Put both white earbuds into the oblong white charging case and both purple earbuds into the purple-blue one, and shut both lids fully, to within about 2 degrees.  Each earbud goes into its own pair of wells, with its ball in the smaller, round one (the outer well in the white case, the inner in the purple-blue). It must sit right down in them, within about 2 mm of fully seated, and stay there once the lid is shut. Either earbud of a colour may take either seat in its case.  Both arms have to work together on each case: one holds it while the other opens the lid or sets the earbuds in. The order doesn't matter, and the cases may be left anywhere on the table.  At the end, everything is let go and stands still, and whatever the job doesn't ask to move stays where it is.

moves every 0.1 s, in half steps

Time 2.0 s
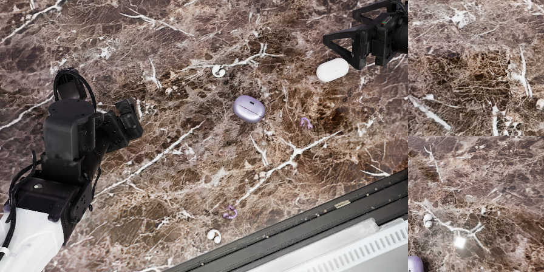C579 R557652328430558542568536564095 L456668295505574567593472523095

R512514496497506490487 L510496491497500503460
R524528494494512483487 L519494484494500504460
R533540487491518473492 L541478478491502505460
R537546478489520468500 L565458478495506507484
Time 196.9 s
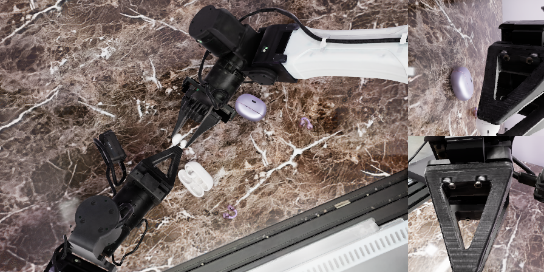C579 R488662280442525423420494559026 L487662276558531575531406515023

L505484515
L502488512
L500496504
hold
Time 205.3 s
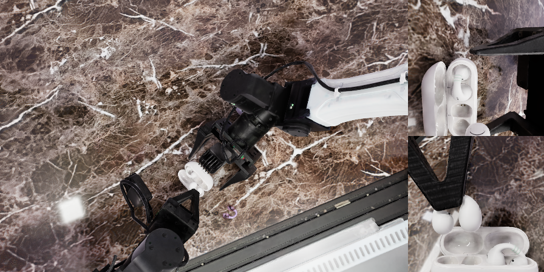C579 R499686268437548440432501573082 L495676258544560567542421544006

R473510493 L501518496502516501500
R474508494 L504516495504518500500
R475502497 L509514495505522498500
R476494501 L504514495504518500500
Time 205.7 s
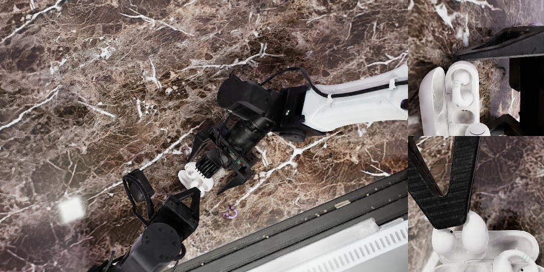C579 R498688266437549439432503573082 L495678259547560565545420541006

R480494503501504503500 L498516495502514501500
R481494503 L497514492502510501500
R483496506 L493514491499506502500
R485496505 L489516489
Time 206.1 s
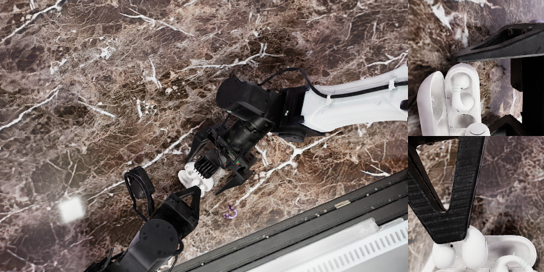C579 R498688266437549440432502573082 L496678260548559564546420540006

R485498505 L489516489
R488498504 L489514489
R492498503500502500495 L491514490
R496498500500502500495 L494512489
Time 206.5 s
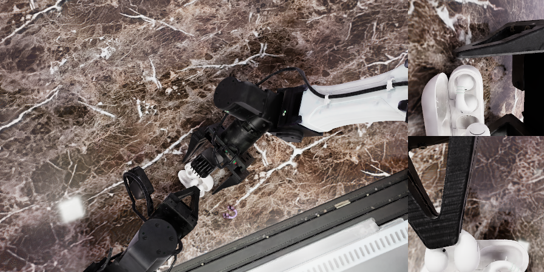C579 R496688266436549441433502574080 L495679259548560564546421540006

R497498501500500500491 L494512489
R500500500500500500491 L494512489
R500498500500500500491 L495510491
R500500500500500500491 L500504496
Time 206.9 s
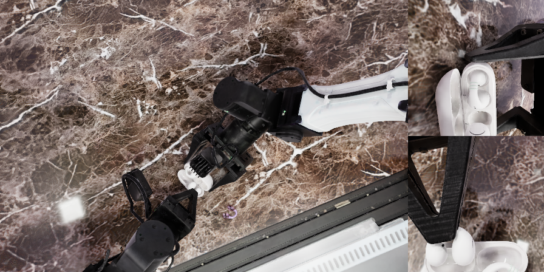C579 R496687266436549441433502574069 L494680258548561563547421540006

R502500501500500500491
R502500501500500500495
R502500501500500500495
R502500501500500500495
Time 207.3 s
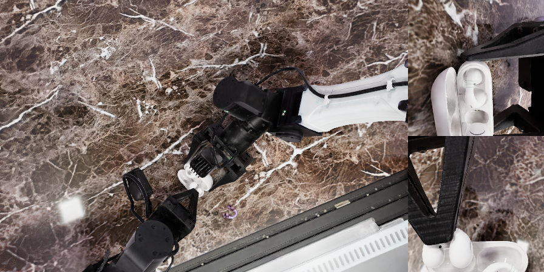C579 R496687266436549441433502574068 L495680258549560563547421539006

R502500501500500500506
R502500501
hold
L502500501
L505500504
L504504506499496502500
L503508508499492504500
